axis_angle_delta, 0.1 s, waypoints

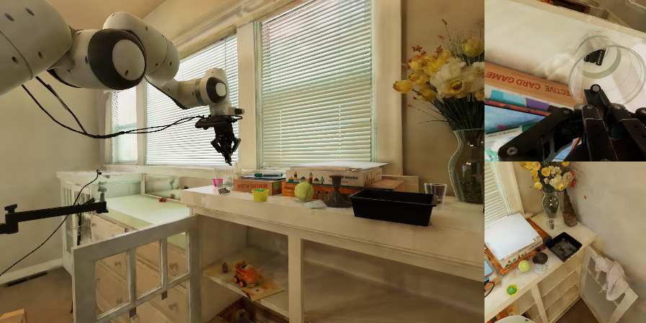R 750 338 143, 22 10 -97, -43 90 0, 9. Camera 197 -453 164, 62 78 -3, 78 -62 -2

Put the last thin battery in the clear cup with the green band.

position: -0.1 2.1 1.1; rotation: 0.69 -0.73 -0.06 1.6; gripper: 0.0
